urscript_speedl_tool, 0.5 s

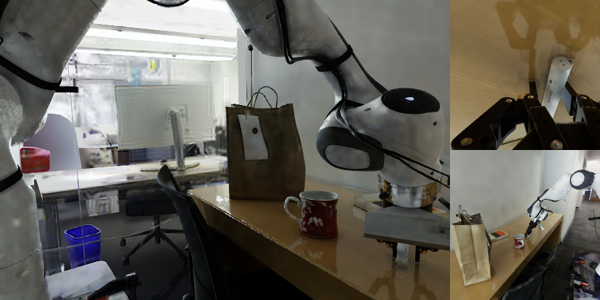R 354 281 564, 28 86 42, -84 2 54, 34. Camera 297, 0 12 99, 100 3 0

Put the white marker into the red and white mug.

speedl(in_tool([-0.001, 0.002, 0.001, 0.00, 0.00, 0.00]), a=5)
rq_move(255)
